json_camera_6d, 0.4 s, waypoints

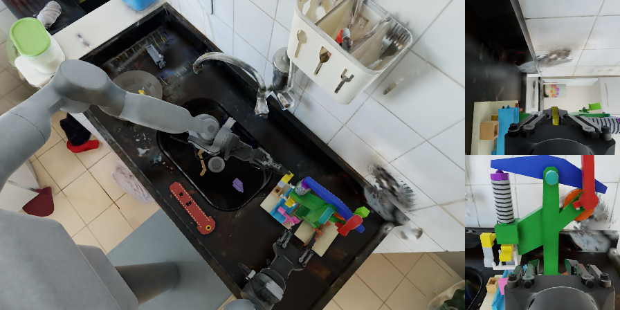R 208 201 772, 62 -55 56, 75 62 -22, 44. L 160 53 820, 89 44 -13, 1 -30 -95, 10. Camera 1080, 0 -34 -94
{"right": {"position": [0.208, 0.201, 0.772], "rotation": [0.226, -0.559, -0.798, 0.753, 0.620, -0.221], "gripper": 0.044}, "left": {"position": [0.160, 0.053, 0.820], "rotation": [0.461, -0.844, 0.276, 0.012, -0.304, -0.953], "gripper": 0.010}}

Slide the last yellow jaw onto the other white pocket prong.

{"right": {"position": [0.208, 0.201, 0.772], "rotation": [0.227, -0.558, -0.798, 0.753, 0.620, -0.220], "gripper": 0.045}, "left": {"position": [0.172, 0.057, 0.821], "rotation": [0.437, -0.848, 0.300, -0.003, -0.335, -0.942], "gripper": 0.000}}
